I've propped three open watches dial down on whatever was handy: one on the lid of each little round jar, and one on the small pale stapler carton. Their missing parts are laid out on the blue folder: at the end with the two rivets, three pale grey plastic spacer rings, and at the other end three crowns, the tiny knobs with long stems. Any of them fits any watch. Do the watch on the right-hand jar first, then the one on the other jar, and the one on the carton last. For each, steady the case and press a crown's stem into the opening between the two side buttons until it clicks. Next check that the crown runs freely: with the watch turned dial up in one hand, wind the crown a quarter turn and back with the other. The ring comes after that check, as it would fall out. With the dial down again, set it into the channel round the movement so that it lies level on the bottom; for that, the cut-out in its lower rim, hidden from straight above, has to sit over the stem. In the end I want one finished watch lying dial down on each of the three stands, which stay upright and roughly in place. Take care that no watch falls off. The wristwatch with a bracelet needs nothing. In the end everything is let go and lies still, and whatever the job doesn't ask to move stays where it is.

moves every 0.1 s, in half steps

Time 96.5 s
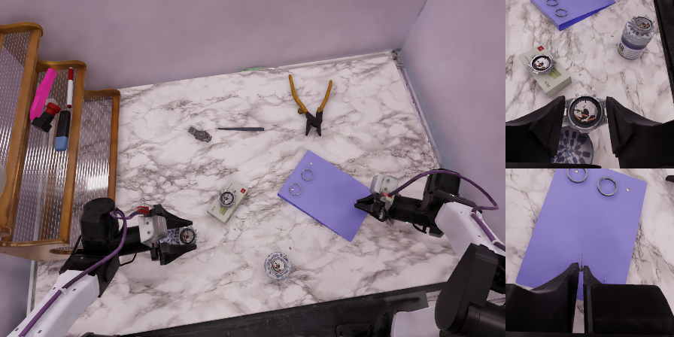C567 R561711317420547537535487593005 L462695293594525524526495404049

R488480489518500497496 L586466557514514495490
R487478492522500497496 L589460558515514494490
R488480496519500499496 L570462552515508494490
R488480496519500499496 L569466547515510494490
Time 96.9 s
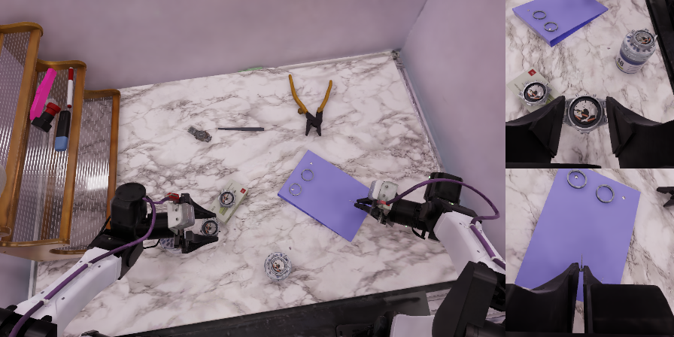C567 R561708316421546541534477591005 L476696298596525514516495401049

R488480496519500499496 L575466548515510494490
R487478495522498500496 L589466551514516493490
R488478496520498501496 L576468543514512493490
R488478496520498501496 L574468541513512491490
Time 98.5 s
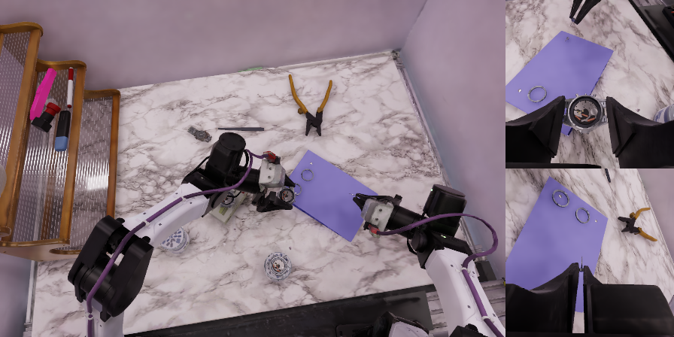C567 R557697317424536554529444578005 L520695316596524486486499401049

R477480499517498500496 L576480511503524493490
R477484502516500501496 L567480509503522493490
R481490504511502502496 L559482505501522494490
R483496504508502502496 L556478507501520494490
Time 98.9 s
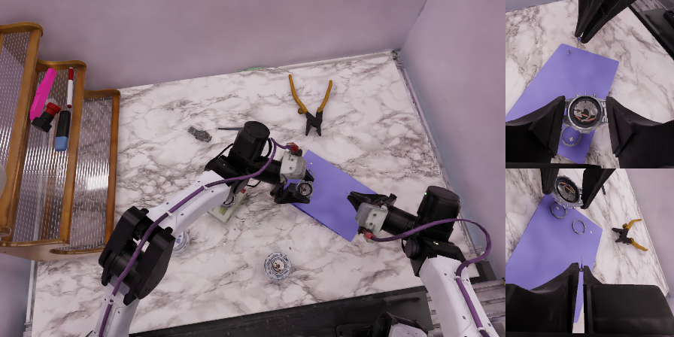C567 R553695317423532555527438574005 L533695320594524478477500403049

R491498504504504499496 L542480500501518494490
R493498505504504499496 L534482493501516494490
R494502502 L529480492501514494490
R494502502 L531478496503514493490
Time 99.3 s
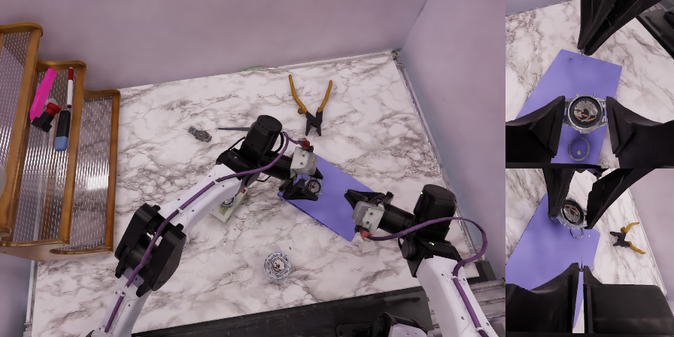C567 R551694318422531555526437573005 L537696321593524474473499404049

R496504501 L529478497503514493490
R497504499 L527478493503514493490
R499506498 L522478492502512492490
R497506499 L520480491500512493490
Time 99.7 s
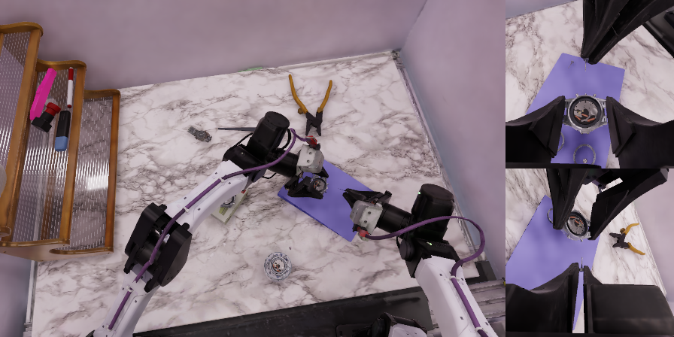C567 R550694318422531555526437573005 L540696322592525471470499405049

R497506499 L523478491502512492490
R497504499 L523476494502510492490
R499506498 L516476491502510492490
R501506497 L512476489502510492490
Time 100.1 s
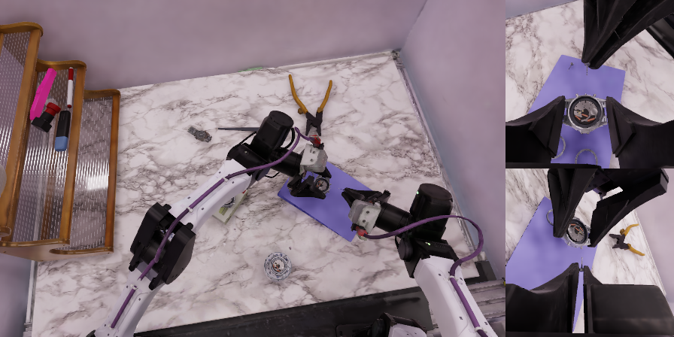C567 R550693319422531555526437573005 L542696322592525469469498405049

R501508497 L510474490503508491490
R501508497 L509474492503508491490
R501504497 L509474492503508491490
L510476493504506492490
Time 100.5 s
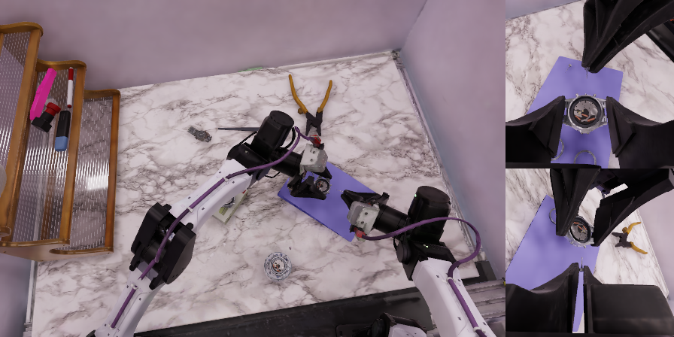C567 R550695318423531556527437573005 L542696321592524468467498406049

R501494502 L508478497504506492490
L507482500505502494490
L504490502
R499504498
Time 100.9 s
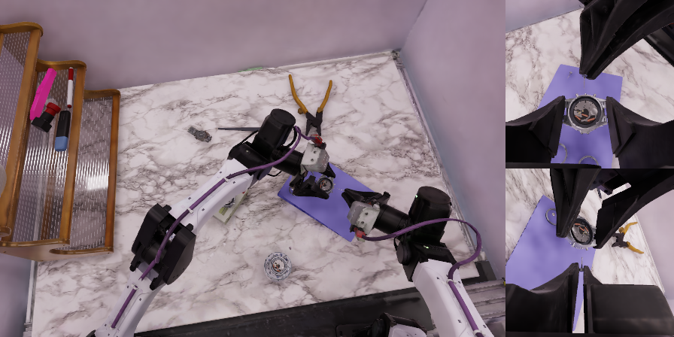C567 R550694318424531557528436572005 L543693321592521466465501406049

hold
L497504499
L497504499
L497506499
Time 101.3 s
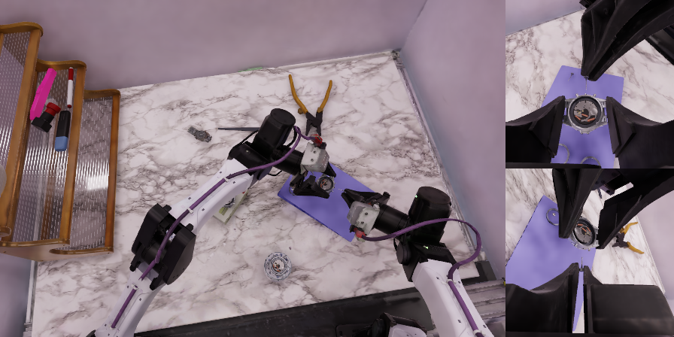C567 R550694318424531557528436572005 L544692321592521466465503406049

L497506499
L497506499
L497506499
L497504499
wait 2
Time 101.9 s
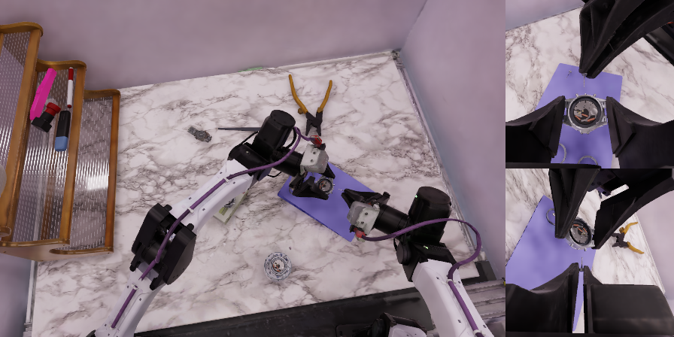C567 R550694318424531557528436572005 L543694321592521466465501406049

L499494503
L499494503
L499494503
L499494503
L499494503
L499494503
L498494501
R498502501 L500494500
R496504501 L500494500
R495504503 L500494500
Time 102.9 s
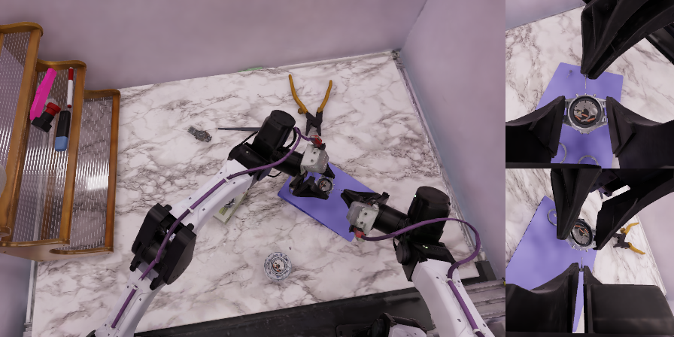C567 R549695318423531556527437572005 L543694321592522467466501406049

R495504503502498499496 L500494500
R497502507 L500494500
R497502507 L500494500
R497498507 L500494500
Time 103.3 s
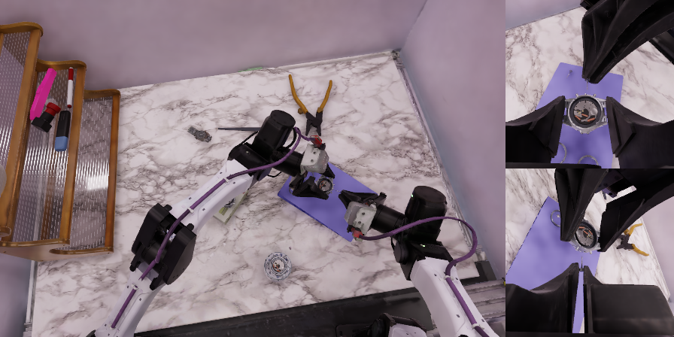C567 R548696318423532555526437573005 L543694321592522467466501406049

R500496507 L500494500
R502494506 L500494500
R503494505 L500494500
R503494505 L500494500
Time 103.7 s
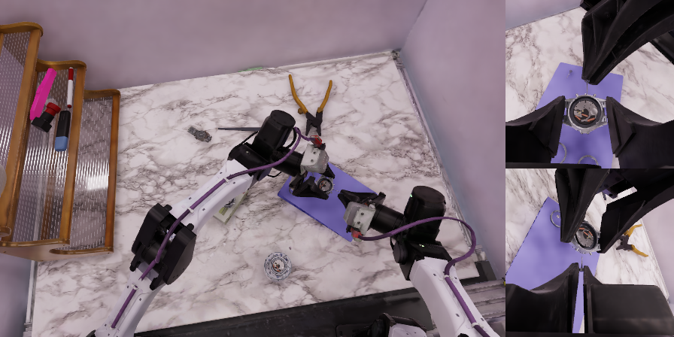C567 R548696318423531555526437573005 L543694321592522467466501406049

R503494505 L500494500
R502496503 L500494500
R502496503 L500494500
L500494500
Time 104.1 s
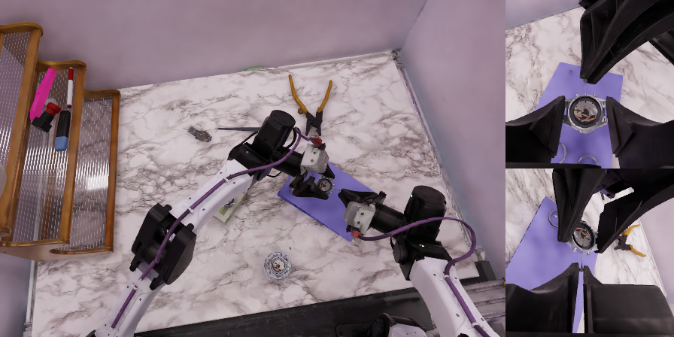C567 R548695319423531555526436572005 L543694321592522467466501406049

L500496500
hold
hold
hold
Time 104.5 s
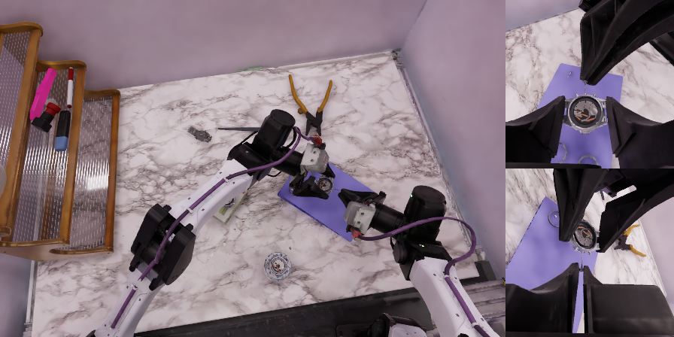C567 R548695319423531556526436572005 L543693321592522467466501406049

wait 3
R498496501
R498494501
R498492501
R498492501
R498492501
R498492501
R498492501
R498492501
R498492501
R498492501
R498494501
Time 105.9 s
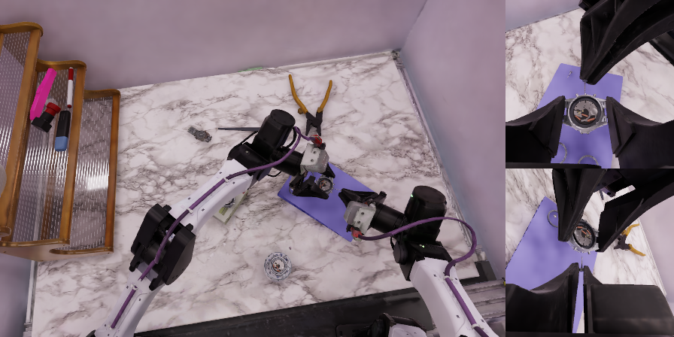C567 R548695319423531556527436572005 L543693321592522467466501406049

R498496501
hold
hold
hold
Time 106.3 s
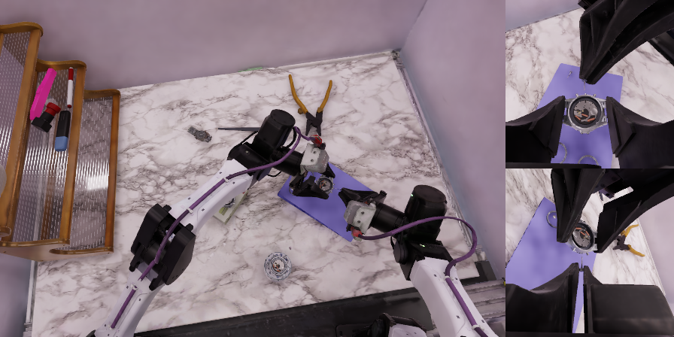C567 R548695319423531556526436572005 L543693321592522467466501406049

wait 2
R497500499
hold
R496500501
R497500499500498500496
R496500501
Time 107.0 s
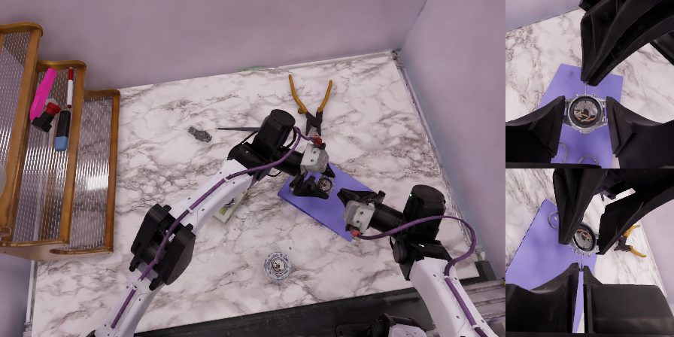C567 R547695319423531555526436573005 L543693321592522467466501406049

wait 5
R498500501
R495500503
R491502504
R487502506502502499496
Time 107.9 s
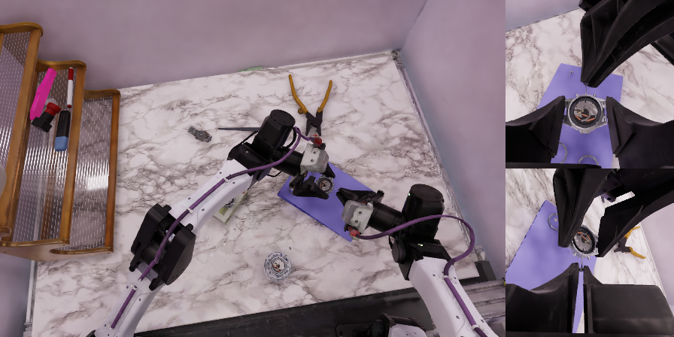C567 R546694319423532555525436573005 L543693321592522467466501406049

R483502507
R482502510
R486502507
R489502505
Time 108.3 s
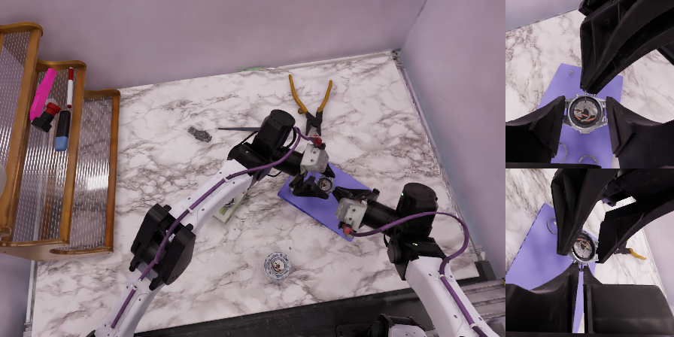C567 R544695320423533555526436573005 L543693321592521467466501406049

R484494501504496502496 L509496489500504500490
R481490496506492505496 L515494480501508497490
R478486496506490505496 L520492472501510497490
R478486496506490505496 L518492473501510497490
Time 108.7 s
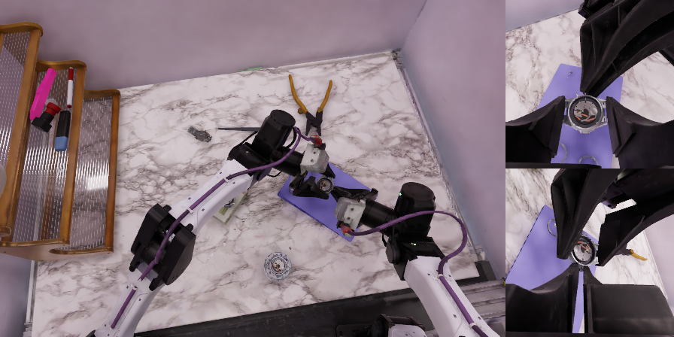C567 R544695320423533555526437573005 L543693321592521467466501406049

R474484494509488506496 L523490467502512496490
R471482493510486508496 L525488463501512494490
R470478492510484508496 L529486458503514493490
R466476489513482508496 L531486454503516493490
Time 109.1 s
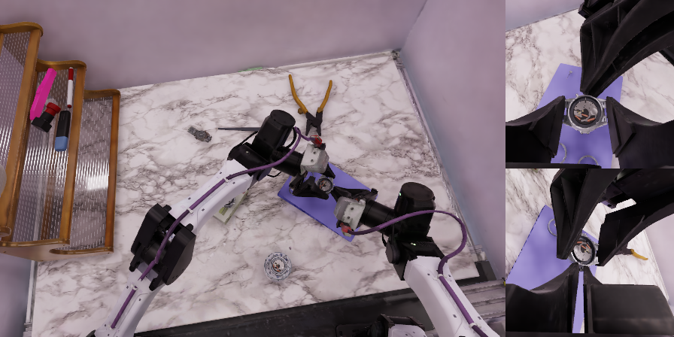C567 R543695320424533556526437573005 L543693321592522467466501406049

R463474489513478508496 L535484449503518493490
R459472487514478510496 L537482445502518492490
R460472488514478510496 L537482445502518492490
R460472488514478510496 L536482446502518492490
R460472488514478510496 L537482448504518492490
R460472488514478510496 L537482448504518492490
R460472488514478510496 L537482448504518492490
R460472488514478510496 L536482446502518492490
R460472488514478510496 L536482446502518492490
R460472488514478510496 L537482448502518492490
R478484493509486506496 L518490470502510496490
R496494498503496501496 L501496494502502499490
R503500501500500500496 L495500503500500500490
R502498499500500500514
R502498499501500502514
R502498499501500502512
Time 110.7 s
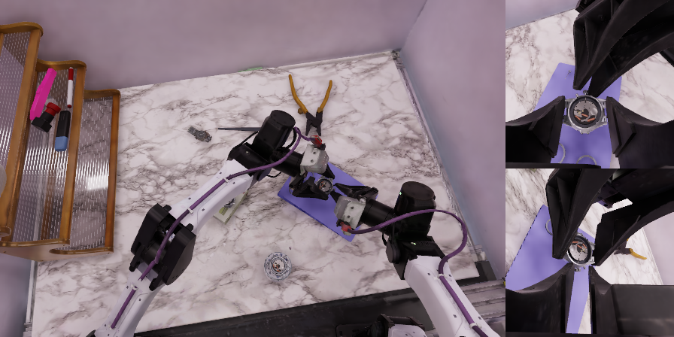C567 R544694321424533556527437573017 L543694321592522466466500406049

R499502496 L499496503
R499504496 L499496503
R499502496 L499496503
R499504496 L499496503
R499504496 L499496503
R498504494
R508504490
R517504486
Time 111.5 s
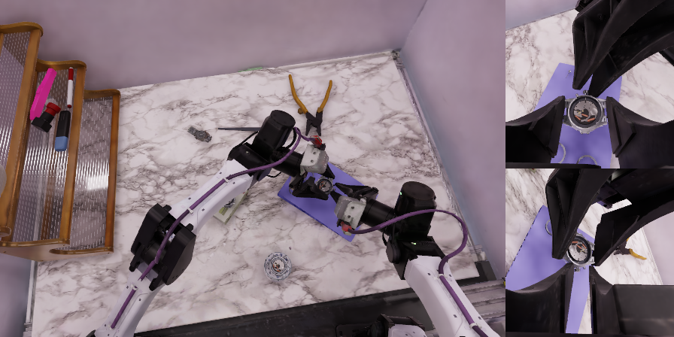C567 R544694320423532556527437573018 L543694321592522466465501406049

R538504478
R557506473
R553508471 L498494501503500498490
R538508471499494496500 L497490502507500495490
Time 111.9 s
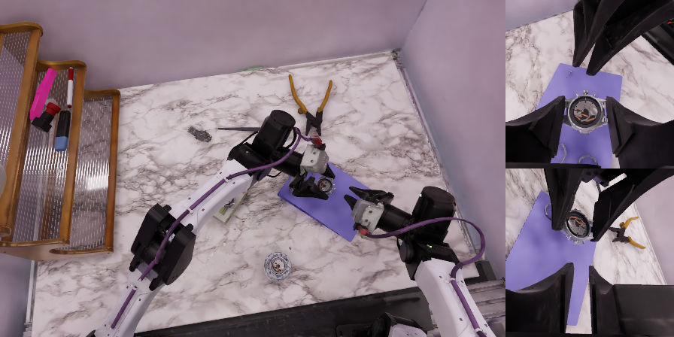C567 R553695318425531558530438573018 L543693321592522466465502406049

R509490484499490496500 L489480505518500490490
R491474497502490496500 L484470509526502485490
R481454511503492498500 L475456510537502479490
R477446516 L470442516547502473490
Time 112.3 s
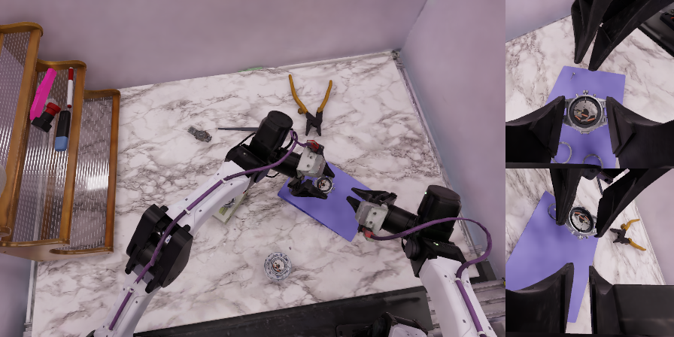C567 R553693317423532555527438574018 L542692321592521467465510407049

R473444517500496500500 L463438521552502469490
R476444519497500502500 L463436521556502469490
R481448518494502502500 L466440521556502469490
R484450519494502502500 L467446516557502470490
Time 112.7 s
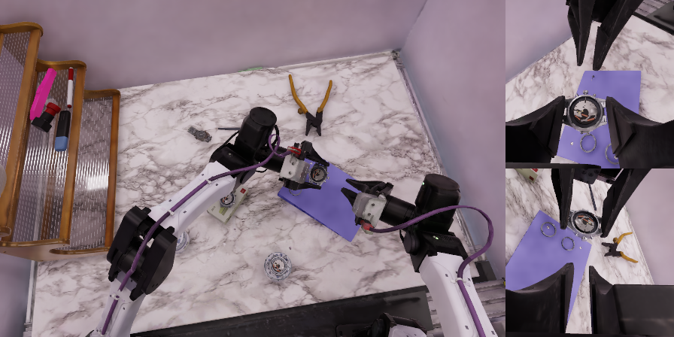C567 R548684320420529552525438574018 L537683323595515472468539414049

R485448520494502502500 L467448516556502471490
R484450519492502503500 L467448516556502471490
R484452519491502504500 L465448517556500471490
R484456519491502504500 L465448517558500472490
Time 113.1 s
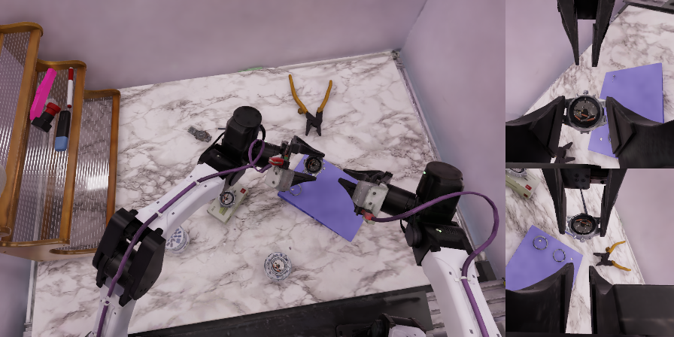C567 R544675322418526551526438574018 L533676325596510474474563427049

R486458519489502505500 L466450514557500473490
R485460520487502506500 L466448514558498475490
R485460520487500506500 L465450512558498475490
R481458518487498506500 L465452512558496475490
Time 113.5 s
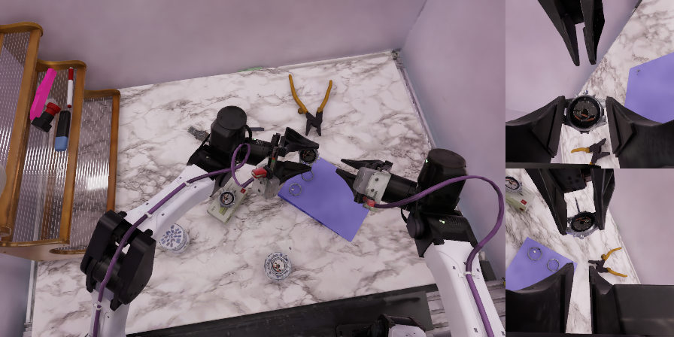C567 R542669325417525549527440576018 L529670327597506476481580443049

R480458516487498506500 L466454514556496476490
R476456514488496508500 L466456514556496476490
R476456514490496510500 L466456514556494476490
R476456514488494511500 L465456512557494477490
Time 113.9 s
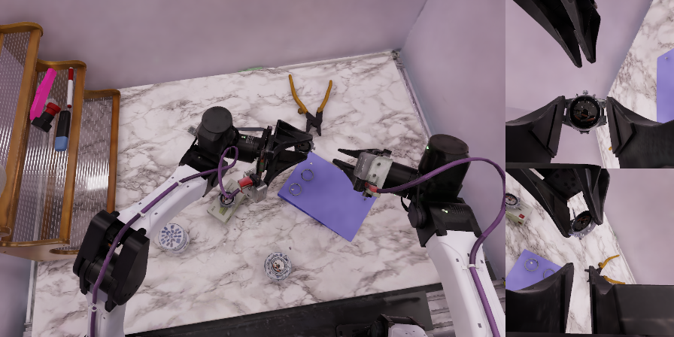C567 R539660327414522547528444578018 L525662329597500477493595470049

R474456515488494511500 L465456512556494479490
R471454515488494511500 L465454512556492479490
R470456513488494511500 L465456512556492479490
R470456513490494510500 L465460512556490479490
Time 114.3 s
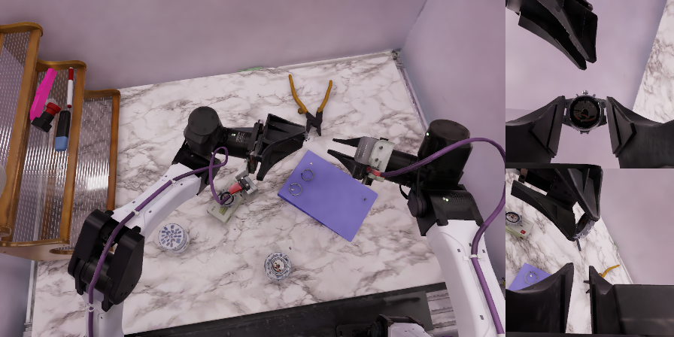C567 R535654329412519543528447580018 L521656331597496478502600493049

R470456516490494510500 L465462512556490479490
R468454517491494511500 L466464514554490480490
R468454517491494511500 L466466514554490480490
R468454517492496510500 L467468516551488479490
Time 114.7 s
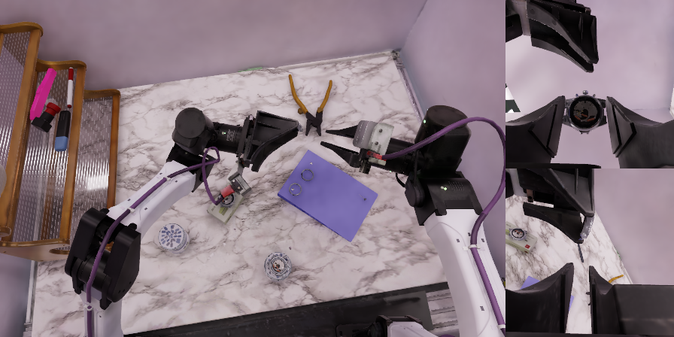C567 R530648331409516538527454584018 L517649332597493477513596523049

R468450520495496511500 L469470519553488478490
R466448521497496509500 L470470520553488478490
R467448523498496511500 L471474525554488480490
R467450523498496511500 L473480528552488481490
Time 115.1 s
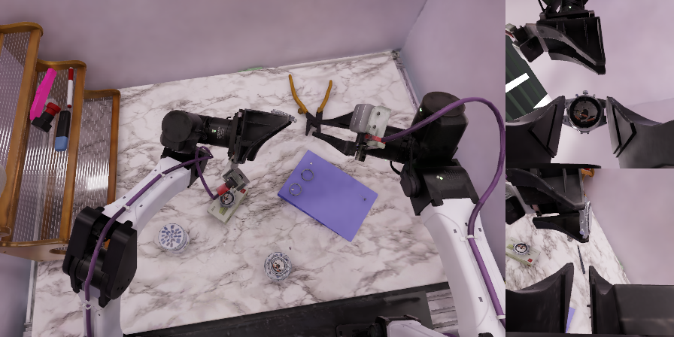C567 R525642333407512534527458587018 L512641332597489477522584550049

R467452523498496511500 L477492533548486481490
R467450523500496510500 L477498533546486483490
R466450521500498510500 L478498535545486481490
R468450520498498508500 L478496535547486480490
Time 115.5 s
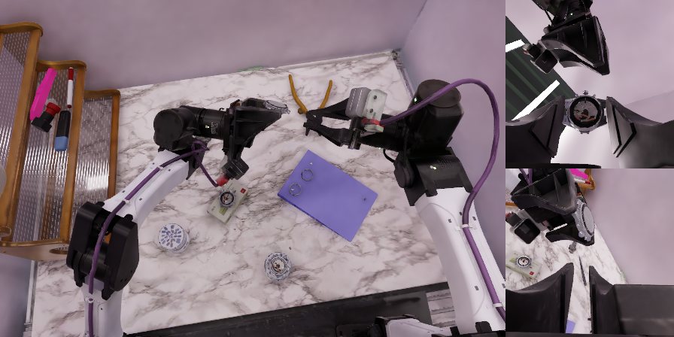C567 R520636335405508531526462589018 L509636334596487477526566571049

R468452520498500508500 L478494535547486480490
R469454522500500507500 L478498532547488480490
R472460522500500507500 L478498532547488480490
R474462523500502507500 L481498532547488480490
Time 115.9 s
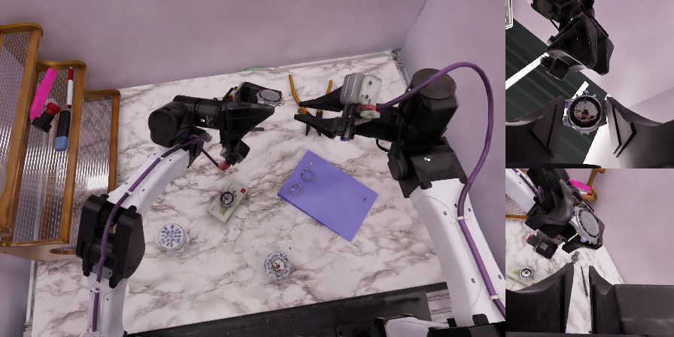C567 R516631336404505527524464590018 L507631335596485475529540587049

R476462521500502507500 L481502532544488479490
R475462520500502507500 L481502532542488480490
R476464519502504506500 L483508531538488481490
R478470518502504506500 L484512530534490482490
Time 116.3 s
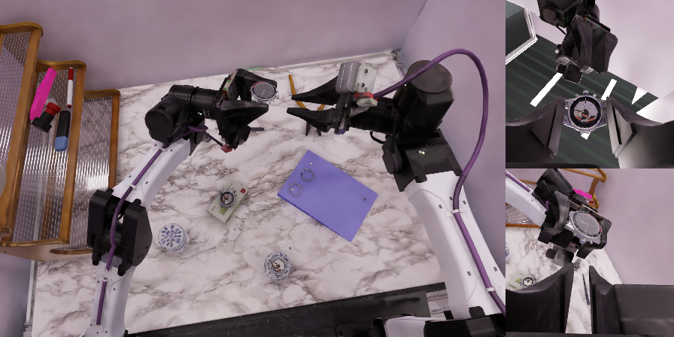C567 R512627336403502525523467592018 L504627336595484473529513595049

R484476516503506505500 L486518529521490485490
R488482518502506503500 L490522528511492488490
R494484519504508502500 L494526531499494491490
R494486519504508502500 L494524531494494492490
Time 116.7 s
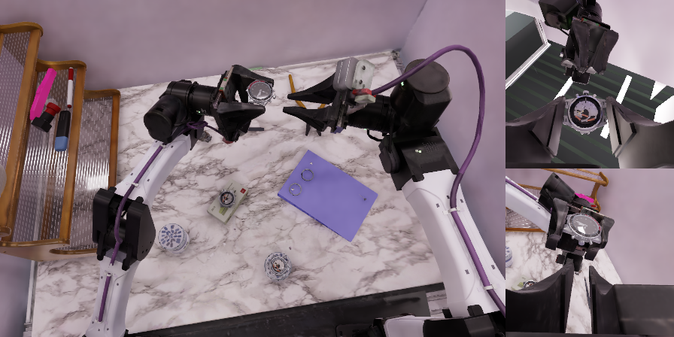C567 R511626336403501523522468592018 L503626336595484472528501596049

R495488518504508502500 L497526534491494494490
R495488518504508502500 L497528534487494495490
R496490519506508501500 L498528536487494495490
R498490518506508501500 L497526534487494495490
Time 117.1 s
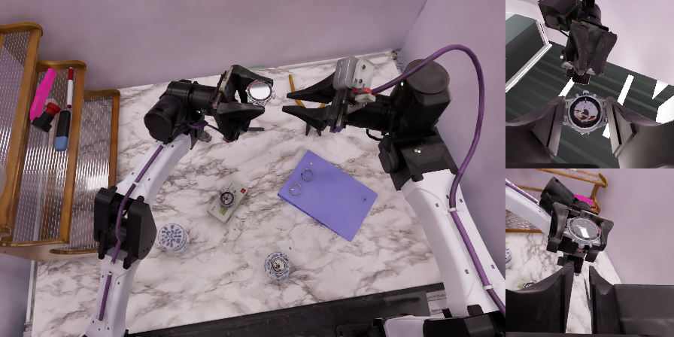C567 R510625336403500523522468592018 L503627337595484472528499596049

R498492518504508499500 L498520528487496495490
R500492514503506501500 L498508518489496495490
R501494509 L498496508494498495490
L499490503495498496490
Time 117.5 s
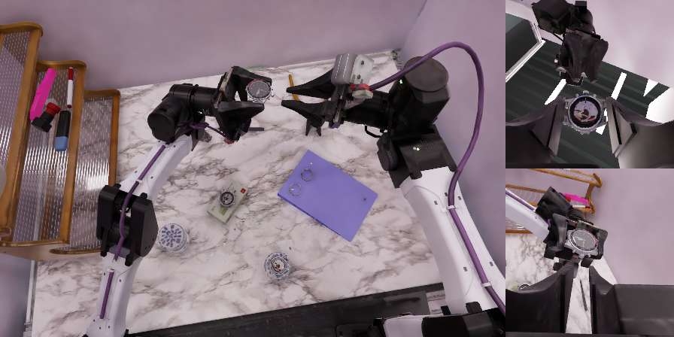C567 R510624338403500526525467591018 L503631340595482475526503597049

L501490497
L501492497
L500490493
L500484490
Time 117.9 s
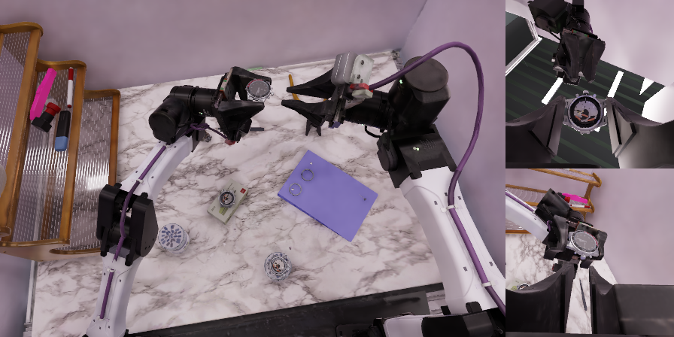C567 R510624339404500527525467591018 L503632341595480476525505597049

L500484490
L500484490
L500484490
L500484490
L500486490
L498490494
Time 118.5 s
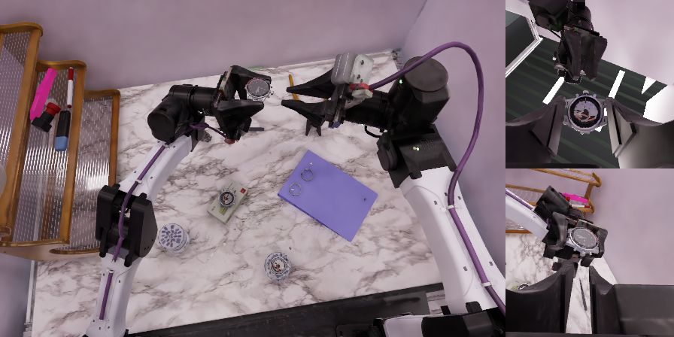C567 R510625339404500527525467591018 L503630341595480476525504597049

L499496496
hold
L503506501
L501506502
L501504502
L501506502
L501504502
R496500501 L501504502
R491500501 L501504502
R485500503 L501504502
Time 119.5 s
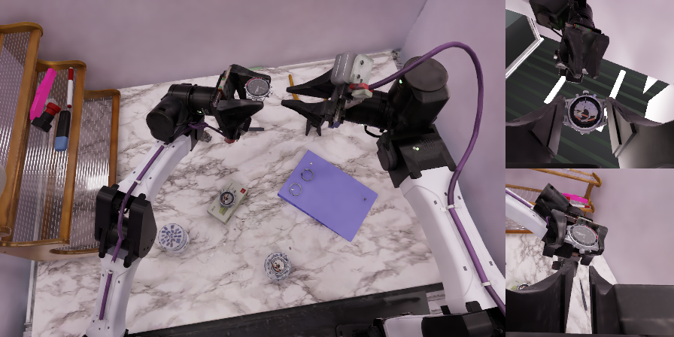C567 R510625339404500527525467591018 L502629340595480476525503597049

R478498503 L501504502
R476496504 L500504500
R482494503 L500504500
R486494505500502500500 L500504500
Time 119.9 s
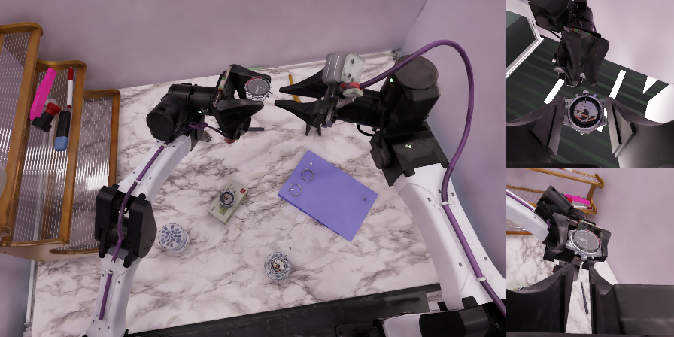C567 R507625339403500525524467591018 L503629340595480476525503597049

R485494506 L500504500
R483496504 L500504500
R485498503
R488500504 L502504499
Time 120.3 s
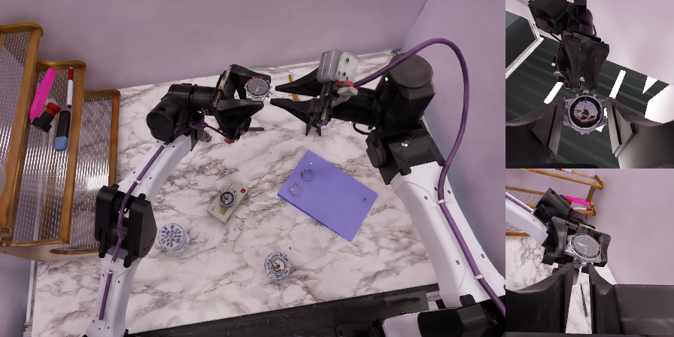C567 R505624339403499525524467591018 L503629340595480476525503597049

R492500503 L502504499
R494500502
R496500501
hold
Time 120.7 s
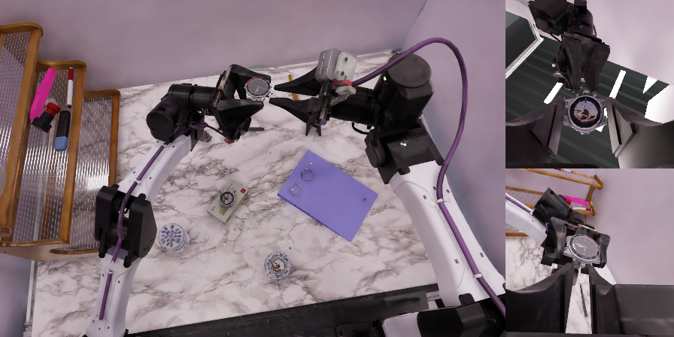C567 R505625340403499526524467591018 L503629340595480476525503597049

hold
hold
hold
hold
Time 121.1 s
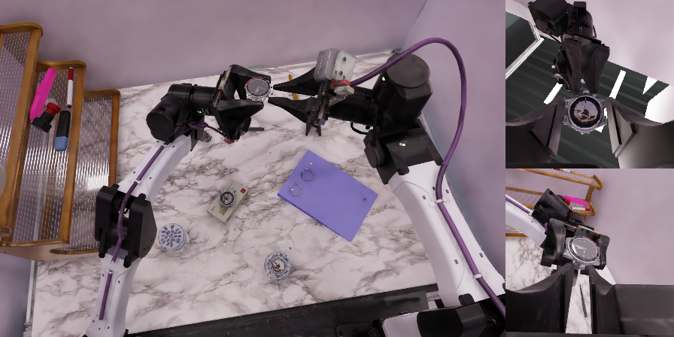C567 R504624340403499526525467591018 L503629340595480476525503597049

hold
hold
hold
hold
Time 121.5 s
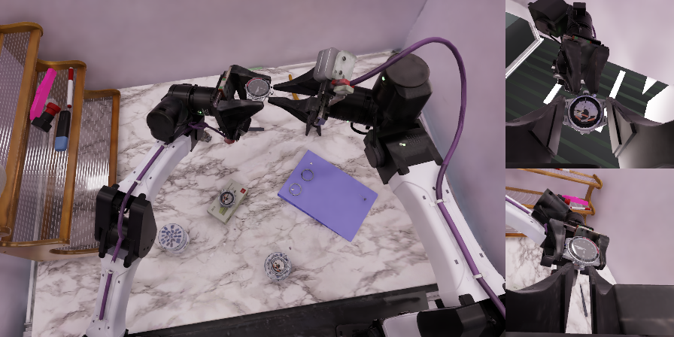C567 R504624340404500526525467591018 L503630340595480476525504597049

hold
hold
R502496499501500497500
R503492498501504494500
R504494499501504494500
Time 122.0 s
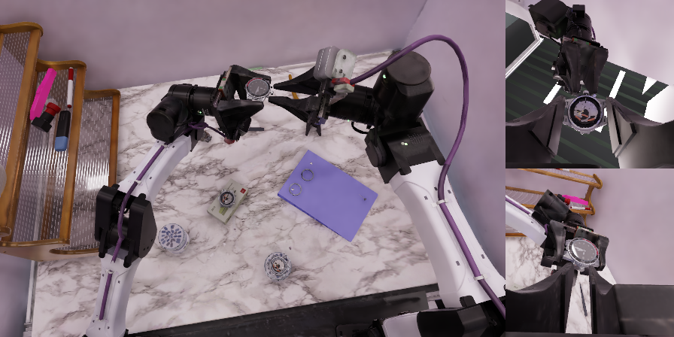C567 R504623340404501527525467591018 L503630340595480476525504597049

hold
R503506501
R503504501
hold
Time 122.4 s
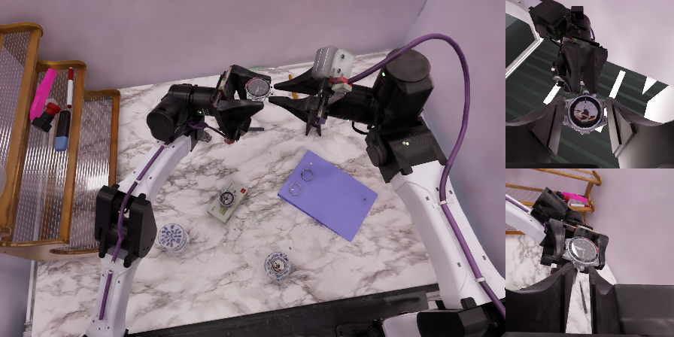C567 R505624340404502528526467591018 L503630340595480476525504597049

hold
hold
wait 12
R500502500
R498504501
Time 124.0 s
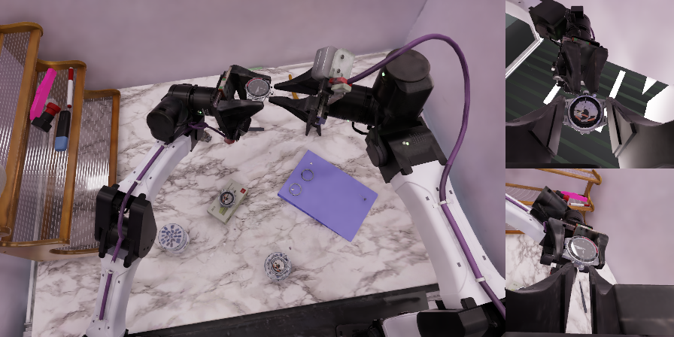C567 R505624340404503528526467591018 L503630340595480476525504597049

R498504501500500500483
R498504501500500500483
R498504501500500500490
R498504501
